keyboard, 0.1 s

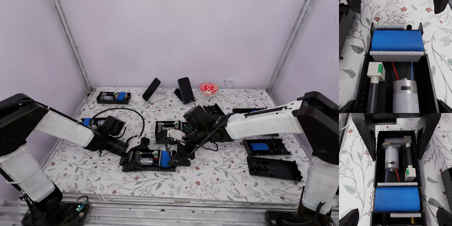R 0 567 398, -71 70 3, 5 0 100, 93. L -112 615 404, 79 61 -3, -4 0 -100, 93. Camera 643, -1 67 74, 100 1 0

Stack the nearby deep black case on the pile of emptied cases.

-
